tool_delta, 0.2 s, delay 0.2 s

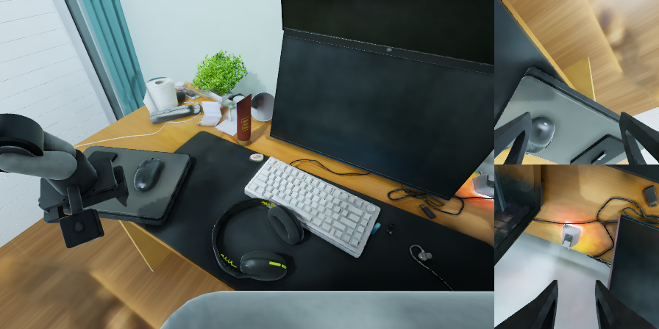R 548 295 321, 35 90 27, -92 26 31, 32. L -269 377 267, -4 99 11, -89 1 -45, 76. Base. Camera 533, 0 70 72, 100 0 0

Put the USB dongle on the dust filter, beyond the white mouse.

R512584597470494464501 L500500500500500500500
